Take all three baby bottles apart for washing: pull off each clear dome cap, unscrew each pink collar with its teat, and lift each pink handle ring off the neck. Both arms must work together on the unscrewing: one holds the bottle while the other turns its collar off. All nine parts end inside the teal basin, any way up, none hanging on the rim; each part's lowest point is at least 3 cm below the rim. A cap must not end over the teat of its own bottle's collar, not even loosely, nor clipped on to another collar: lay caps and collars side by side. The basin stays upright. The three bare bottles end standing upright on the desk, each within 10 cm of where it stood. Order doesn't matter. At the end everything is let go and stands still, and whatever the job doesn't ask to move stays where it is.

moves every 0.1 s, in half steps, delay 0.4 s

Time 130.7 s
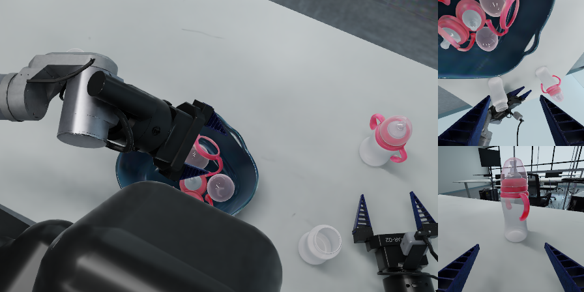C572 R587742307494509599600503506102e578677201 L499709317557582501545468583075e391658317

R500502509 L501498502
R501502511499504498500 L499500503
R501504511499506498500 L500498504
R500502509 L500498504501498497500
R501504506499504498500 L502498504
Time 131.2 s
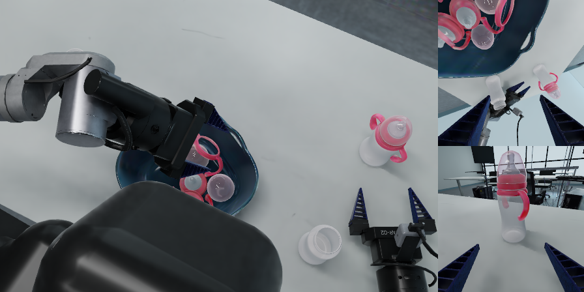C572 R587743310499511599600502501102e576678201 L499708318559581501545466583075e390659316

R503502505 L501498502501500497500
R500500504 L503496505
R502500504498502501500 L502496508501500497500
R502500504 L503496507502498495500
R502498504500504500500 L503496505
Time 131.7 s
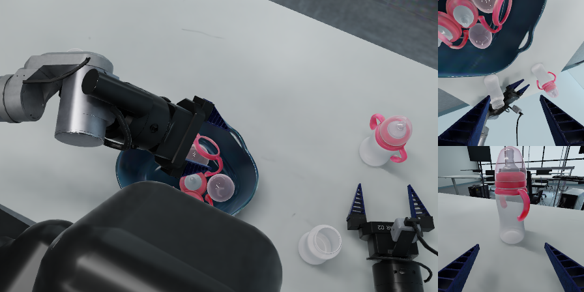C572 R587744312502512599600500498102e575680201 L500707319561579502543465583075e390659316

hold
hold
hold
hold
hold
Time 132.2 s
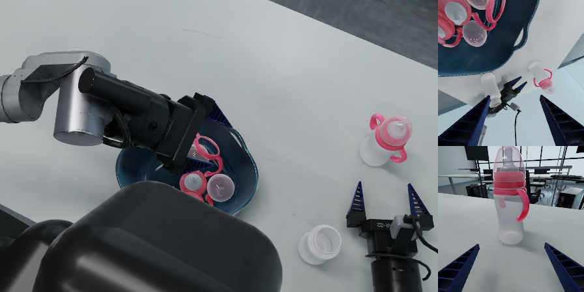C572 R587744313504512599600500496102e575680201 L501706320563577503542463583075e389659315

R502502513
R501504524
R500502531
R500502531
R500502531
R500502529
R500502529
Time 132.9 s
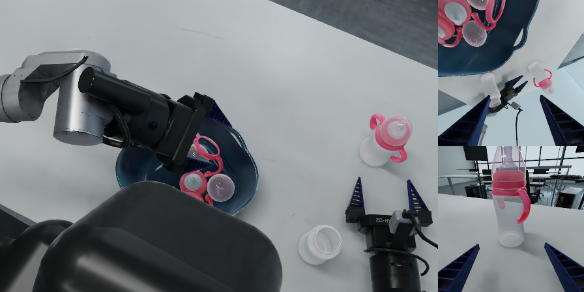C572 R587744316505512599600500495102e574681203 L501706320563578503542463583075e389659315

R500502529
R500502527
R501504524
R500502522
R501502520
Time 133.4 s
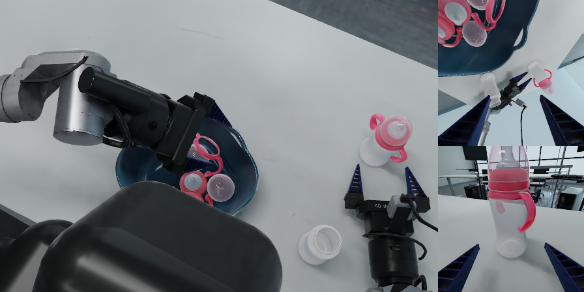C572 R587745323505512599600500495102e573683209 L501706320563578503542463583075e389659315

R500502518
R499500516
R498500514
R500502513
R500500513
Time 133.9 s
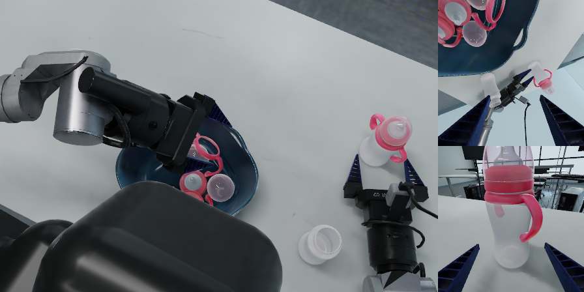C572 R587746328505512599600500495102e572684214 L501706320563578503542463583075e389659315

R501498511
R499500512
R499502512
R499500512
R500500509
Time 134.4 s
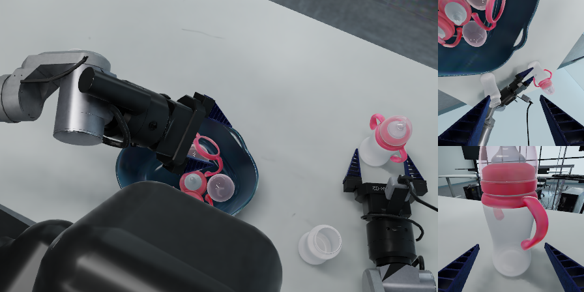C572 R588746332505512599600500495102e572685217 L501706320563578503542463583075e389659315

R499500512
R499500512
R499498507
R499498507
R498500510
